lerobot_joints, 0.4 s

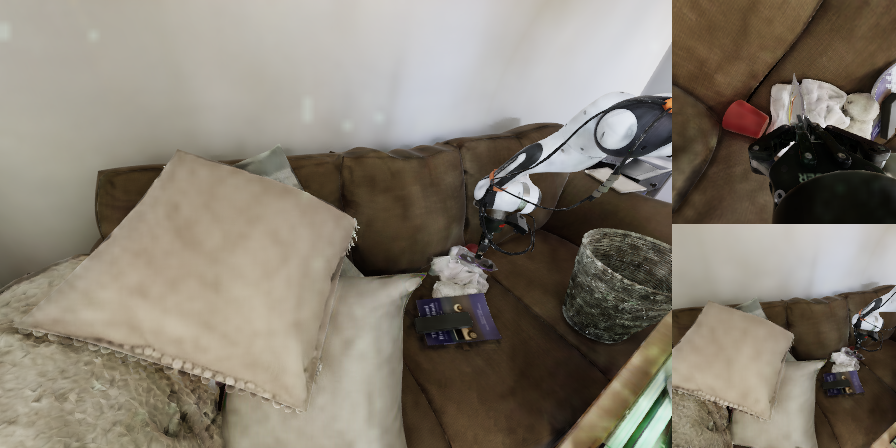R joints -21 69 -5 -81 18 143 -69, 577 -256 246, -9 15 -99, -50 85 17, 8. Camera 149 672 944, 69 -45 -57, -51 -86 6
{"j1.pos": -20.8, "j2.pos": 69.0, "j3.pos": -4.8, "j4.pos": -81.4, "j5.pos": 17.6, "j6.pos": 142.6, "j7.pos": -68.5, "grip.pos": 9}

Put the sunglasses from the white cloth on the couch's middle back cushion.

{"j1.pos": -20.9, "j2.pos": 69.0, "j3.pos": -4.6, "j4.pos": -81.6, "j5.pos": 17.7, "j6.pos": 143.4, "j7.pos": -68.7, "grip.pos": 62}
